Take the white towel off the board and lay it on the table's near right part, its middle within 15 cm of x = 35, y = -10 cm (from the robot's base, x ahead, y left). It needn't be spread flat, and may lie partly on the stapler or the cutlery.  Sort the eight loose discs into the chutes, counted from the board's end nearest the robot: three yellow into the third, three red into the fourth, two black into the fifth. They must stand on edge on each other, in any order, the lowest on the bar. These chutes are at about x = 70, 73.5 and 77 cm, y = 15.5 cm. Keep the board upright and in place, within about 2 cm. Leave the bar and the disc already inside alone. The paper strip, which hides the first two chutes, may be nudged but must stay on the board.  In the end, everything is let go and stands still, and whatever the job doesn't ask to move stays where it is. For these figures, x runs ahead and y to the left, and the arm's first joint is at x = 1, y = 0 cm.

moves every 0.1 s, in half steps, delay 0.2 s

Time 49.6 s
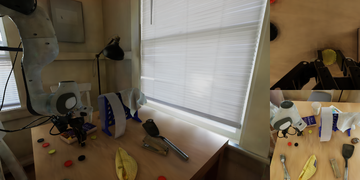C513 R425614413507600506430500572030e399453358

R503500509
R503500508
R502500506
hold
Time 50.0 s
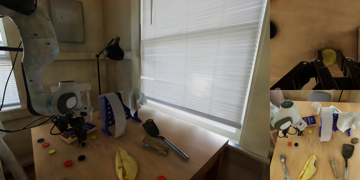C513 R425614414508599507430501571030e399453359

hold
hold
hold
hold
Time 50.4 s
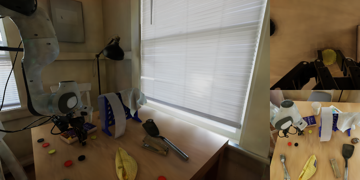C513 R425614414508599507429501571030e399453359

R501500497500500500515
R501500497500500500515
R501500497500500500515
R499500498500500500508
hold
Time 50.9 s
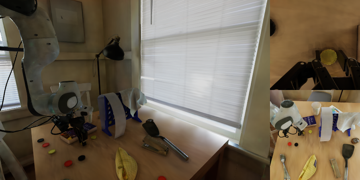C513 R425614414508599507429501571045e399453359

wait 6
R500480500
R499460498
R499416492500496500500
R496374482498494501500
R489376430499488503500
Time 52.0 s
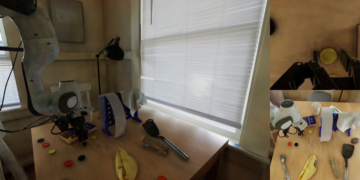C513 R426612415508599508429500571045e399451356

R486390382496484501500
R481426336496482501500
R473456313496480501500
R471478318498476501500
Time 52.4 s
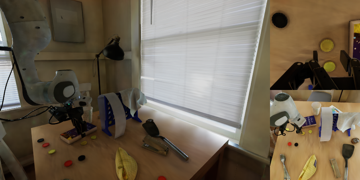C513 R425598407508599508426500567045e396442344

R473490330500474500500
R481514374502478499500
R487536416504482499500
R490540459504486499500
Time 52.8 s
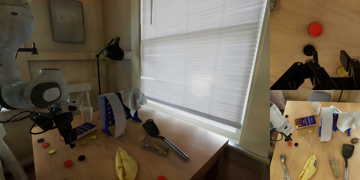C513 R422598382506600506420501560045e394437335

R493544485502488499500
R499534498500490500500
R505520503500492500500
R512510504501494497500
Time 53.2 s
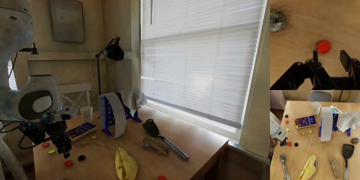C513 R419603376505600508418500557045e395439338

R513502506501494497500
R510500505501494497500
R510500505
R509500503
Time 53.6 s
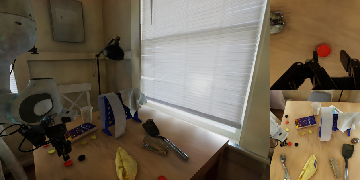C513 R420605376506600507417501556045e396440341

R507500502
hold
hold
hold
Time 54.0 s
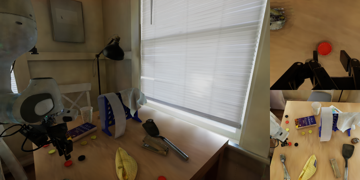C513 R421604377506600508416501554045e396441341

hold
R502512499
R503522501
R502538499
R504552501
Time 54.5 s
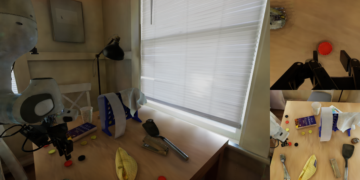C513 R421605377506599508416501554045e397442343

R504552499
R503546501
R503534501
R501522502
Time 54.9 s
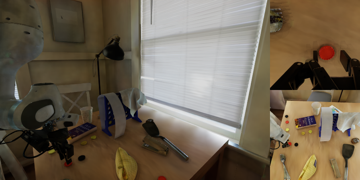C513 R421611376506599508416501554045e399446350

R501512502
R499506503
hold
hold
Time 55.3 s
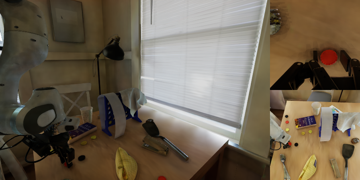C513 R422614376506600508416501554045e400449354

hold
hold
R498500501501502502460
R498500501501502502460
R498500501501502502460
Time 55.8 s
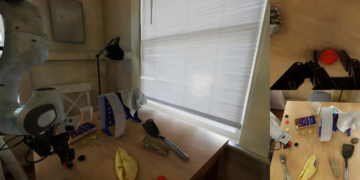C513 R422614376506599508416501554042e400450354

R498500501501502502469
R498500501501502502470
R498500501501502502470
hold
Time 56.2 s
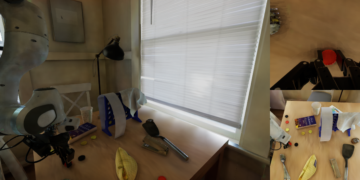C513 R422614377506599508416501554030e400450354

hold
hold
hold
R497474499
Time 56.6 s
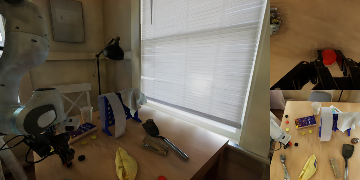C513 R422614377506599508416500555030e400449353

R497448499
R516402497
R534360493
R585362484
R633380470e473428332
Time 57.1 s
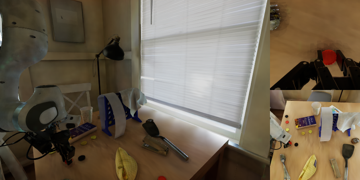C513 R422608379504600509417498555030e401445345

R675412454496496495490e496460379
R700442450494496496490e525486418
R715464456495494497490e553508444
R712482467496494501490
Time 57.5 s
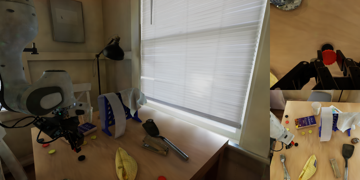C513 R440595377506599510418499557030e403438327

R688500483497494505490
R668512499498494507490
R664518504499494509490
R668520505498494507490
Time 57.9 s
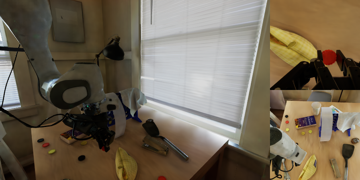C513 R472591371509599509418503557030e411440320

R673520501498494507490
R678520497498494507490
R678520495498494507490
R680522497500494506490
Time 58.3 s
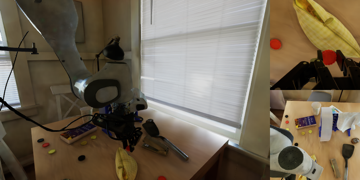C513 R498591370509599509418502557030e423447318

R678528497500494506490
R675534501500494506490
R647570504500494506490
R618602507500494506490
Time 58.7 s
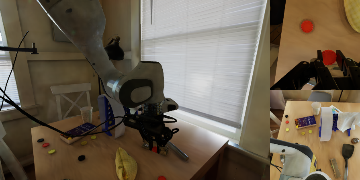C513 R524591367509599508418502557030e435458316

R571624512498494507490
R536632513498494507490
R514604516496492506490
R508572516496492501490
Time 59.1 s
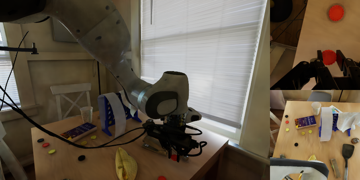C513 R538604366507599510418500558030e445472316

R509542514496492499490
R509524509495492497490
R509516508495492497490
R504512505495492497490
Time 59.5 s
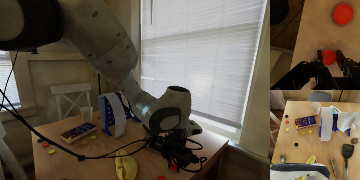C513 R538612367505599510418498558030e449480317

R502512506495492497490
R499514504495492497490
R499514504495492497490
R500512506495492497490
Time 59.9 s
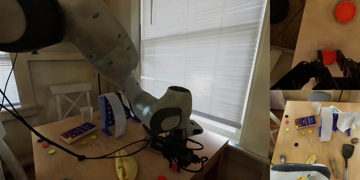C513 R539612367505599510418498557030e449481318

R502508506
R503504503
hold
R503500495
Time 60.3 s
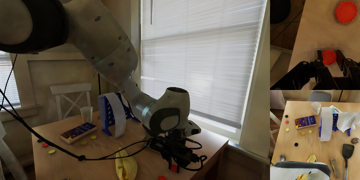C513 R539614369506600508416500554030e449481320

R501500496
hold
hold
hold
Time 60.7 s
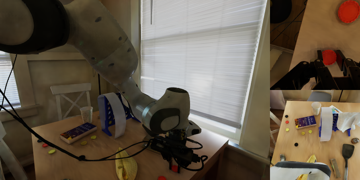C513 R539614368506600508416501554030e449481320

R498500501503502501515
R498500501503502501515
R498500501503502501515
R497498503503500501507
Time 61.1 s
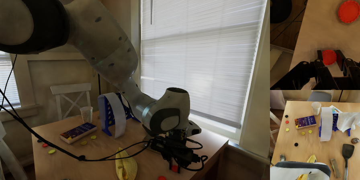C513 R539614368506600508416501554037e449481320

R497498503
R497498503
R496500501
hold
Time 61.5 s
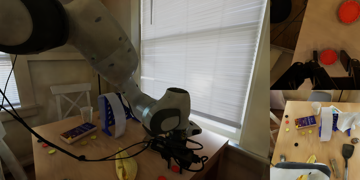C513 R539614368506599508416500555045e450482320

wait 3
R498476501498504501500
R498454501500508500500
R484410501501516502500
R469370502499522503500
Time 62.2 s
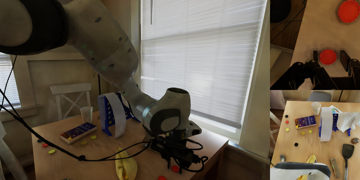C513 R540613368506599509416500554045e449480319

R413378506497524505500
R361400506496524508500
R317438508494522508500
R300464508496520506500
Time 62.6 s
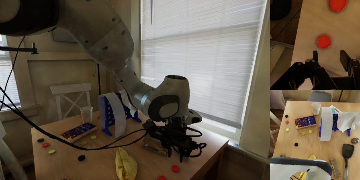C513 R536599372508599511420500560045e444471319

R298478506497520503500
R301482505496520501500
R307478503496520499500
R312476504497520499500
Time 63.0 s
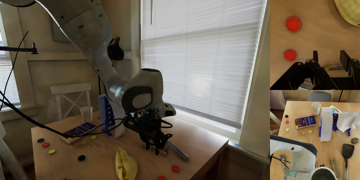C513 R510598376505599510424498565045e434457321

R317474502497518497500
R321472501497518497500
R325472501494518496500
R328472503496518495500
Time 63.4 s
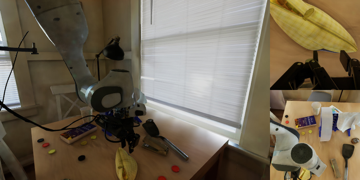C513 R483598380504599510428497569045e423448325

R331474504496516493500
R332474503496516493500
R337480504498516494500
R342484506498516494500
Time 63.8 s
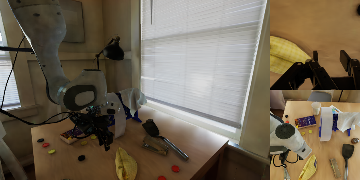C513 R456598384505600508431498573045e411442329

R379508503500514494500
R413528499500514494500
R457536497501512496500
R486540496499510498500
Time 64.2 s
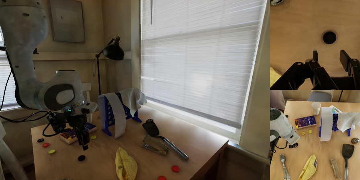C513 R435600386507600506434500575045e403440334

R504530499499508498500
R511518503499508498500
R515506506501506497500
R514500510501506497500
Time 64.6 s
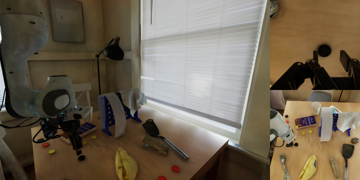C513 R431605384507600506435500576045e402442339

R513498508501506497500
R511498509501506497500
R511498507
R506500504
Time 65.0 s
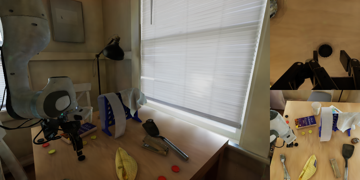C513 R432605385507600506436500577045e403442340

hold
hold
hold
hold
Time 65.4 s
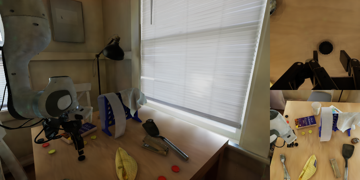C513 R433605385508599506438500578045e403443341

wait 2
R500510500
R500522500
R500538500
R498550501
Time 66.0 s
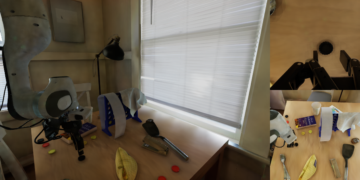C513 R433605385508599507437500578045e403444343

R499550503
R501544502
R503532503
R505522503
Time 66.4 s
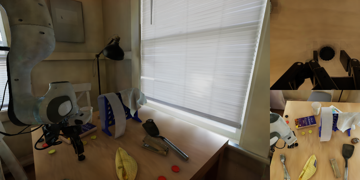C513 R432611385508599507437500578045e404447348

R505512503
R503506503
hold
hold
